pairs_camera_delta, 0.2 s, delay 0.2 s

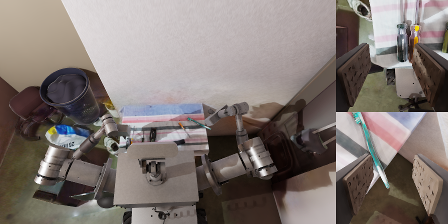R 278 40 1273, -17 15 97, 78 -59 22, 40. L -296 157 1206, 1 43 90, 100 3 -3, 42. Camera 1241, -1 -50 -87

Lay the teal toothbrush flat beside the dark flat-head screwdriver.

R: position x=-44 y=-5 z=+21 rotation rx=-10.9 ry=-1.9 rz=-16.3 grip=-9 | L: position x=-122 y=-5 z=-11 rotation rx=+4.1 ry=-1.1 rz=-1.9 grip=+8
